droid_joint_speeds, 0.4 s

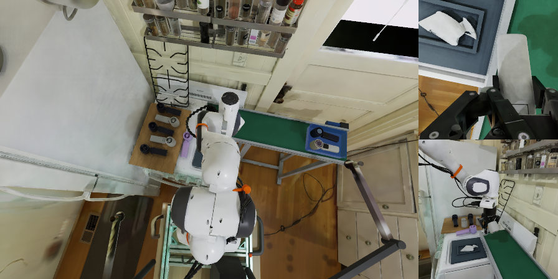R joints -5 4 -1 -131 -1 135 81, 525 -62 163, 1 -1 -100, 100 4 1, 39. Camera 132 -7 1152, 31 3 -95, 6 -100 -1

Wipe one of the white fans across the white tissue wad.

[0.05, 0.25, -0.06, 0.32, -0.58, -0.11, 0.50, 1.00]
